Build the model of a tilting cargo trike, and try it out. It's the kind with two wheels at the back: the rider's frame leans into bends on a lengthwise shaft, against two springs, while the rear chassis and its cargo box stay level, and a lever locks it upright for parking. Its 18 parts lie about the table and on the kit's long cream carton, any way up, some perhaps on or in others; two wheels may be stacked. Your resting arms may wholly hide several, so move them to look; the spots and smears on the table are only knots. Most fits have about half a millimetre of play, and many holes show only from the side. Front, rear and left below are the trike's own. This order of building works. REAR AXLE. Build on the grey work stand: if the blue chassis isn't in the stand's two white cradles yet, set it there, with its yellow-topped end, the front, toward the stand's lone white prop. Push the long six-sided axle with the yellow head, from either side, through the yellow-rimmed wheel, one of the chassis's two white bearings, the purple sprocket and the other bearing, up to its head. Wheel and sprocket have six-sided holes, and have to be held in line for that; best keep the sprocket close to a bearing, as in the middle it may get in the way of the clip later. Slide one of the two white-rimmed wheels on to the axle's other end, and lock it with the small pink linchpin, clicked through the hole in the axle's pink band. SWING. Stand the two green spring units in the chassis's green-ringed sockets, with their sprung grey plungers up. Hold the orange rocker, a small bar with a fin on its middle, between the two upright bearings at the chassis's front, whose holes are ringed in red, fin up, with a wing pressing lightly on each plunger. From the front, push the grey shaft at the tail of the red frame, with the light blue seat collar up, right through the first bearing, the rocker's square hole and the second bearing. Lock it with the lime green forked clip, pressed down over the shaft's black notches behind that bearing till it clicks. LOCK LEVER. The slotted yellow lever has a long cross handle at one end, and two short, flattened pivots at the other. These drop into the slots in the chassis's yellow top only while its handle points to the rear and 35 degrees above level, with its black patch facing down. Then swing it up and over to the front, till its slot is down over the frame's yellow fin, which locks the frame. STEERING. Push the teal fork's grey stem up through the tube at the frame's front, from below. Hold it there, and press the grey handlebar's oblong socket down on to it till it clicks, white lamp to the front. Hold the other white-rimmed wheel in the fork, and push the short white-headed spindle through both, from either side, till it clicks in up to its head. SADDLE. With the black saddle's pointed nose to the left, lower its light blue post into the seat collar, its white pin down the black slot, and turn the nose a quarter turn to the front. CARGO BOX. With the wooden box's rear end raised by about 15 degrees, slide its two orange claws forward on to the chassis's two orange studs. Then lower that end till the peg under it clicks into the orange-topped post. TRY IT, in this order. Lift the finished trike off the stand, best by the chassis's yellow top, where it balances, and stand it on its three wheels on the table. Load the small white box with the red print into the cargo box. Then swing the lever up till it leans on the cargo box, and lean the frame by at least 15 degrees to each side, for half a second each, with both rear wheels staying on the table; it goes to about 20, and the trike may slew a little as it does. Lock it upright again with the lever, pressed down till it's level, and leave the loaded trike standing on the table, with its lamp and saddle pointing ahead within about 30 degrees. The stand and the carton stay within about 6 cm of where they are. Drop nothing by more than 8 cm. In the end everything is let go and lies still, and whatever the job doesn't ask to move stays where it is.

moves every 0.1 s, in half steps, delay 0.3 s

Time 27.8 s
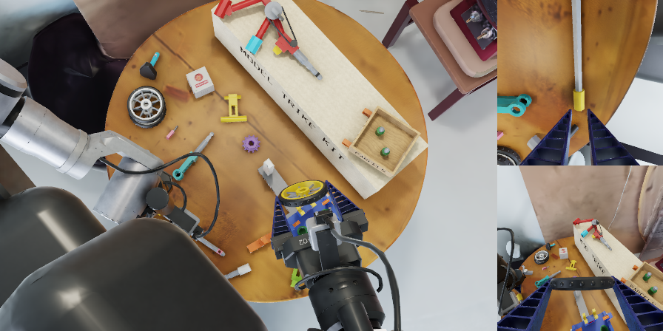C581 R517746278472540587595500530080e549685159 L447820278500600495445495417023e405705301

L500512497
L499512498
L500510500
L502508499
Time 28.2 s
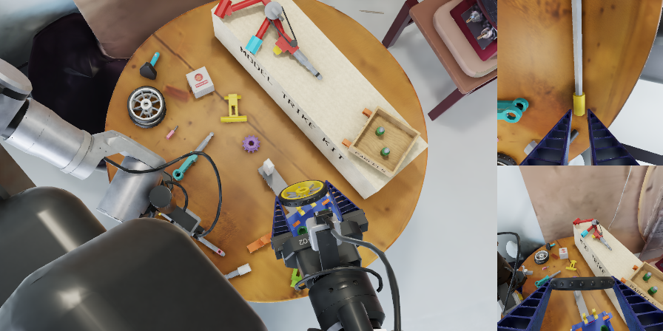C581 R517746278472540587595500530080e549685159 L447822278500600495445495417023e407706301

L502504499500502500477
L500502500499502498477
L500500500499500498486
L498500501500500500486
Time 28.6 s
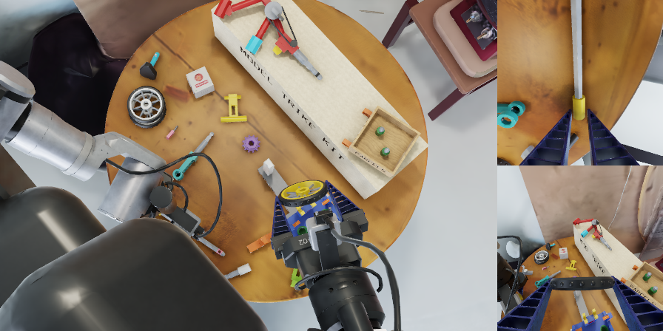C581 R517746278472540587595500530080e549685159 L447824278499600495444495417015e407707300

L497500500501500502486
hold
hold
hold
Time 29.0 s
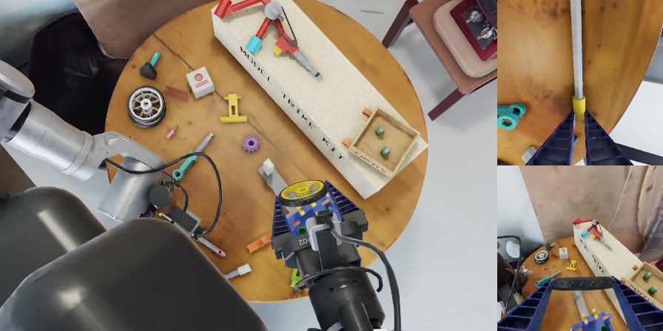C581 R517746278472540587595500530080e549685159 L447824278500600494444495417015e407707300

hold
R500508490496496495490 L503472500
R500516480492490489490 L506444501
R500522473489486486490 L524434505494504502490
R500522470490486487490 L539436508491508504490
R500522467490486487490 L550438520492510503490
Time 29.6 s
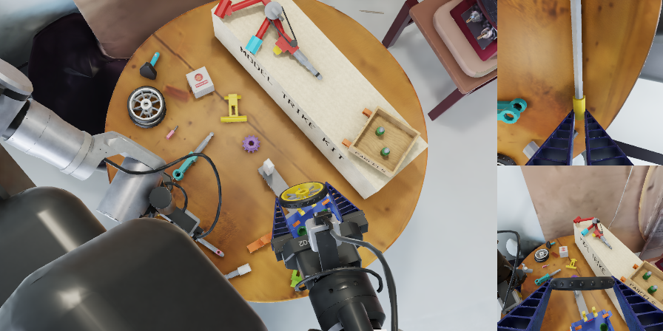C581 R517748276471543585594498533080e550683159 L447818279499600495444495417015e407705302

R499514478494492492490 L532460513496506501490
R498514477493492490490 L534460515497504502490
R500520467490488487490 L537450512494506505490
R502522463490486487490 L557440522494508502490
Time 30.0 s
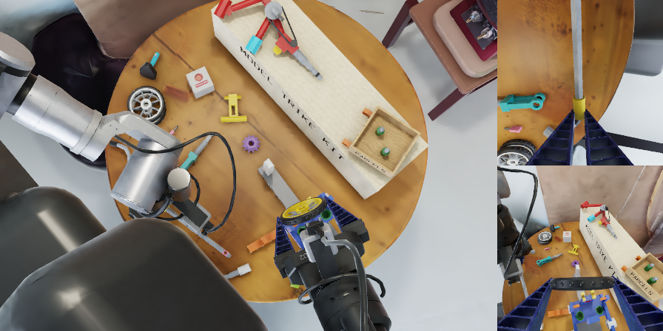C581 R517752271468550580591493540080e554678161 L453808280495599489440489421015e409701308

R499516476492490493490 L535460516497504502490
R499516476492490493490 L535460516497504502490
R502520469492488489490 L535450514494506505490
R501526462489488486490 L553440520494506502490e535488514
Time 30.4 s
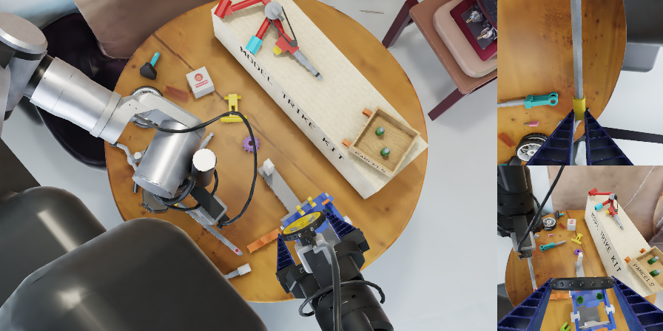C581 R517756265466558574587489548080e557674162 L459799282491599485437483424015e415699313

R499516476493492490490 L534460512e522494506
R500518477494490492490 L537460510496504501490
R503526470492488489490 L538450511494508505490
R505532466490488487490 L552444519495506504490
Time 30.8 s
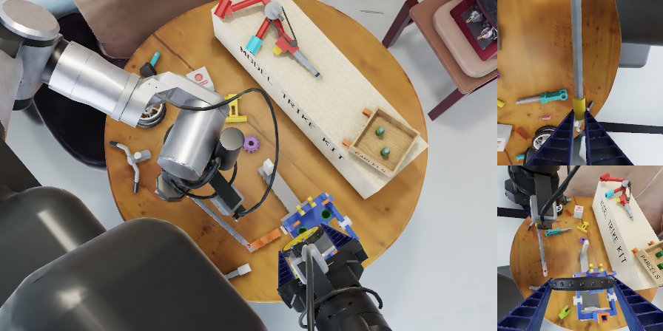C581 R517760259466565568583487555080e558670163 L466789285487597482435478427015e421696316

R503522478493492490490 L534462512
R496518495495494494490 L528468511497504502490
R489514506496494495490 L523468508495506504490
R488512507496496495490 L528470511496504501490
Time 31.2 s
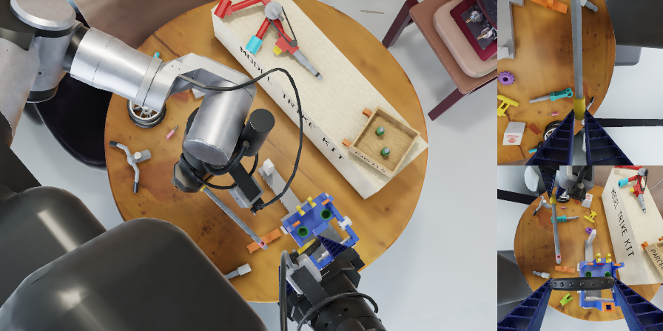C581 R517765253466571561577484562080e559670165 L474779287483596479433473431015e429693318

R492510506 L520478507497504502490
R492508506500498497490 L518482507
R495508504 L515484504497502500490
R497506502499498498490 L512486503e516482511
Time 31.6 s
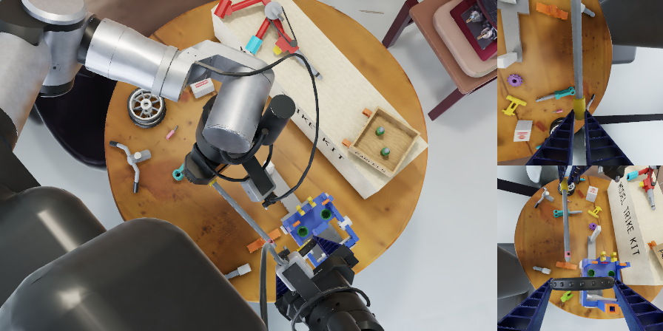C581 R515768254466574558575484564080e559672167 L477774288480595476431469434015e433691319

R498504501 L510488503498500501490e516480511
R498504501 L508490507
R498506501498498497490 L508492507498502501490
R498506501 L508490504
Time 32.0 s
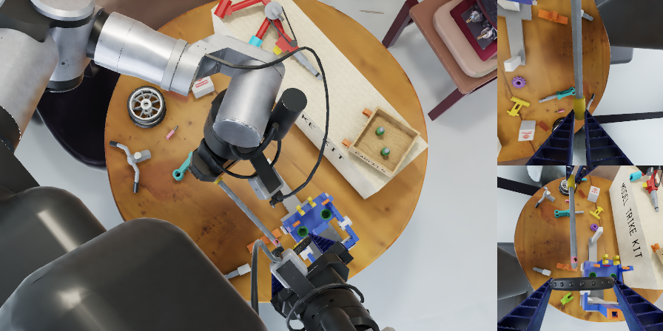C581 R514769255466574558574483565080e558674168 L479771288479594475431467436015e436689320

R498502504 L508492501
L507494500
L503498500e506490505
Le506490505
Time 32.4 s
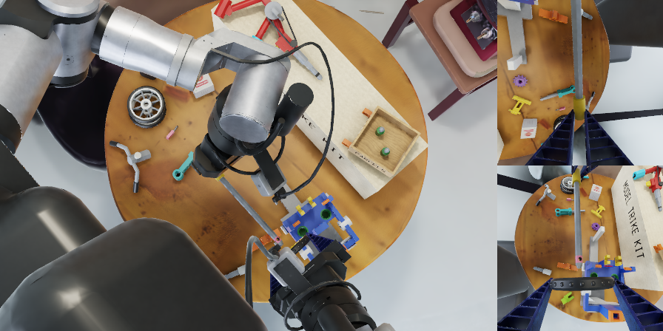C581 R513770255466575557573483566080e558674168 L481769289478594475430466437015e438688321

L501498504
hold
hold
hold
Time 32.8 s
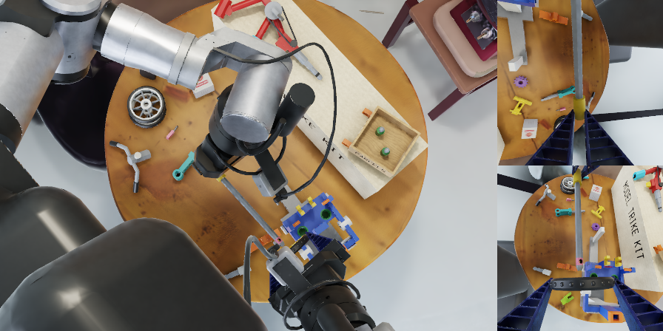C581 R513770255466575557573483566080e558675169 L481769289478594475430466437015e438687321

hold
R495502504502500499490
R490502510503500498490
R485502514
R482498516
R483498518
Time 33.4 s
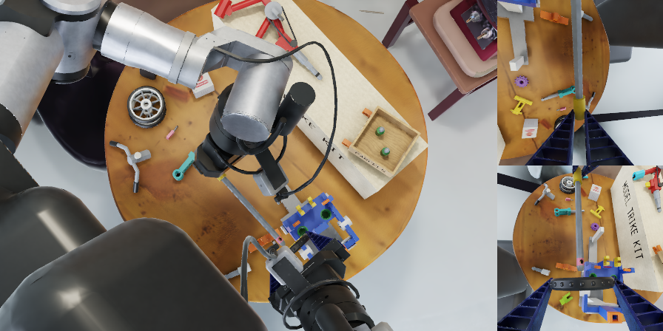C581 R512770256467575558573481566080e558676169 L481769289478594475430466437015e438686322

R482498519
R475498526
R472500529
R475498526
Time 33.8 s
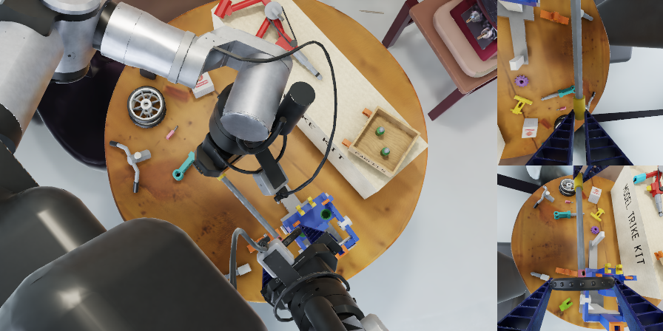C581 R510770259467575558573481566080e556679170 L481769289478594475430466436015e438686322

R488500514
R490500513
R488500514
R488498514
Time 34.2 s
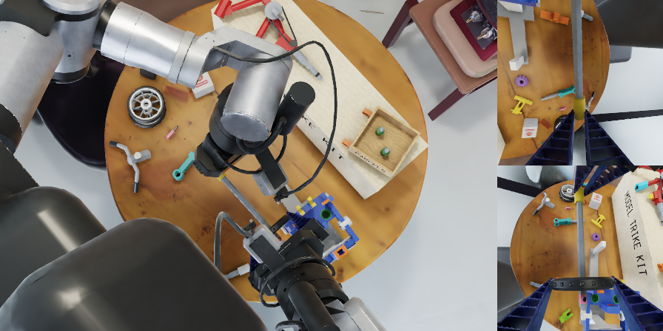C581 R504770265467575558573481566080e555684174 L481769289478594475430466436015e438686322

R492500509
R492500509
R492500509
R493500508
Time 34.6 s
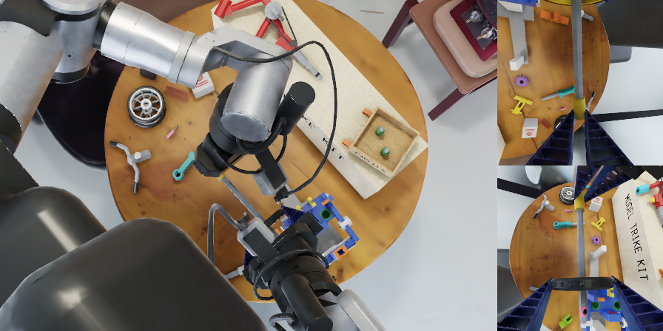C581 R502770267467575558573481566080e554686176 L481769289478594475430466436015e438686322

R493500508
R495500506
R498498504
hold
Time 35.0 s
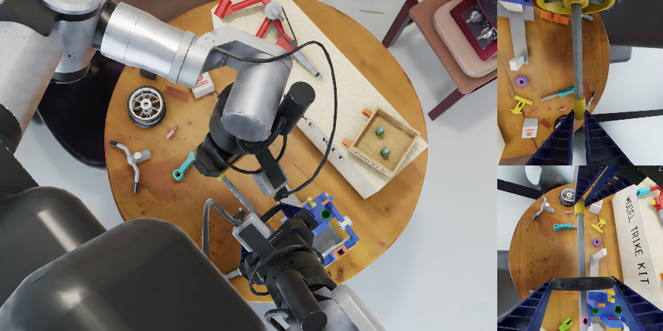C581 R501770268467575558573481566080e553687177 L481769289478594475430466436015e438686322

hold
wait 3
R500500500500500500514
R500500500500500500512
R500500500500500500510
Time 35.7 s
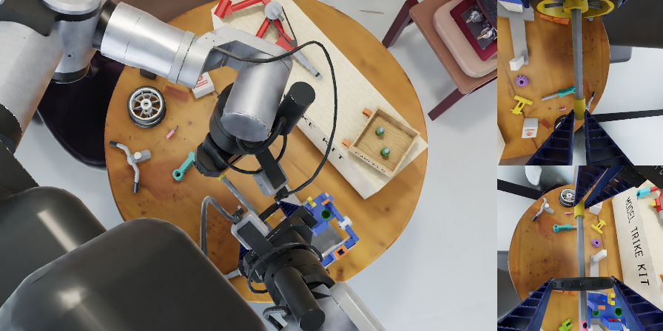C581 R501770269467575558573481566080e553687178 L481769289478594475430466437015e438686322

hold
hold
hold
R502490493
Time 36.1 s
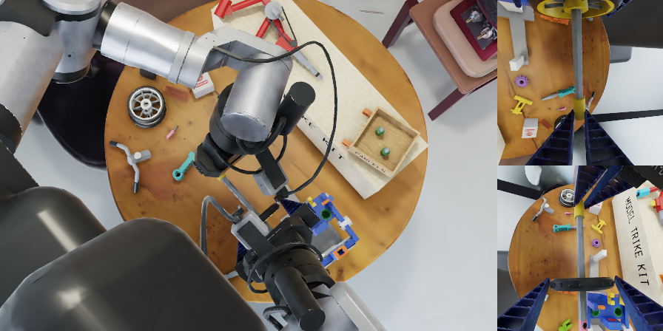C581 R501770269467575558573481566091e553687177 L481769289478594475430466437015e438686322

R506482485
R512470479
R514464475
R516456471
R516450465
R509468478
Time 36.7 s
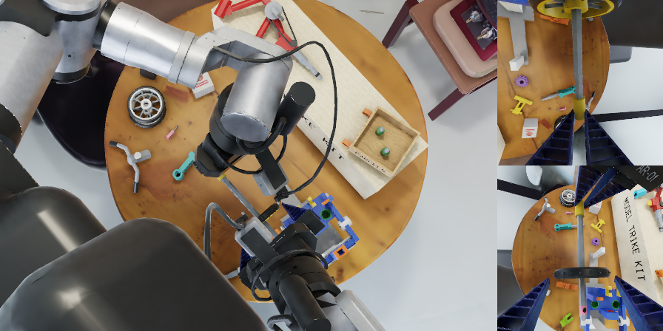C581 R503765265467575558573481566091e555683174 L481769289478594475430466437015e438686322

R501490494
hold
hold
hold
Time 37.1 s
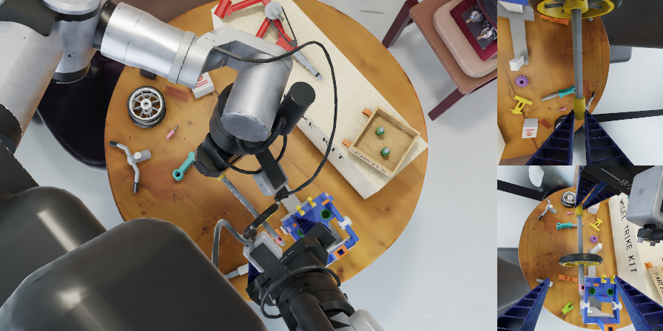C581 R505758261467575558573481566091e557677169 L481769289478594475430466437015e438687322

R506512495505494494500 L496506481497492502490
R512526493512490489500 L490512463494484502490
R519542486516486485500 L482518443490476500490
R522548483518484481500 L481520434490472500490
R517538482510490487500 L483516455493480500490
R514536485512490489500 L485514454493480500490
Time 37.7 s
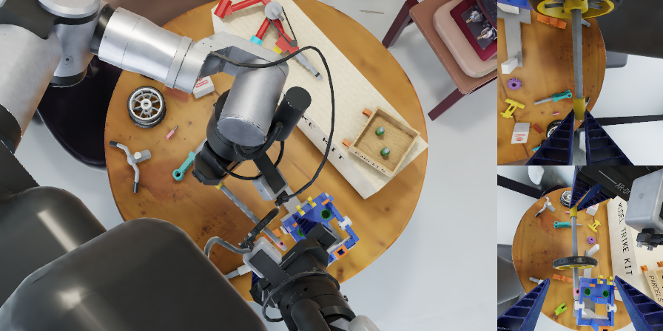C581 R507761261468572561568472568091e556678167 L480771284479593470436464432015e437688321

R520540487520484483500 L485518444493472500490
R518538484512490486500 L483514455493480500490
R518536487512490486500 L482514453493480500490
R518538491518484484500 L482518443493472500490
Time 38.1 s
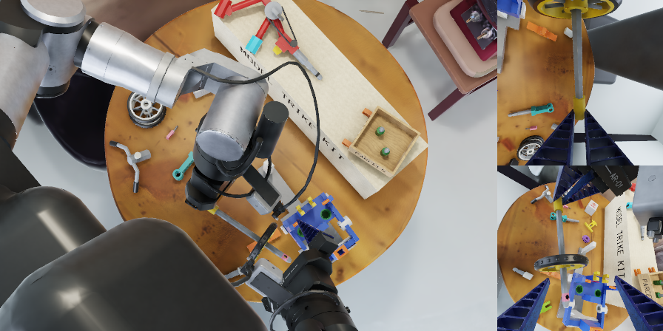C581 R511770258470567568554454570091e552682161 L476775271486591461452459423015e430693318

R519538486512490489500 L482514453493480500490
R519538488515490486500 L484514452493480500490
R522542489521484482500 L485520444490472500490
R518538484510490487500 L485514454491482502490
